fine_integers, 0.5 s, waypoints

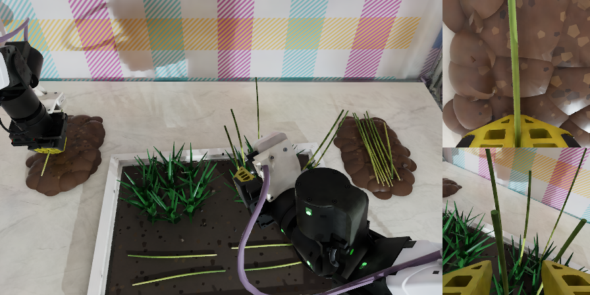R 325 -60 157, 90 39 -22, 43 -88 21, 35. L 486 347 30, 19 0 -98, 5 -100 1, 3. Camera -30 -1 585, 68 -1 -73, -1 -100 0
32473,-5968,15676,-22449,-7241,-18864,3484,48631,34720,3050,31258,849,2956,263

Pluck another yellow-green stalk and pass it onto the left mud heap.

32750,-4884,16298,-22016,-7453,-18839,3560,48922,34672,2684,31232,817,3182,52
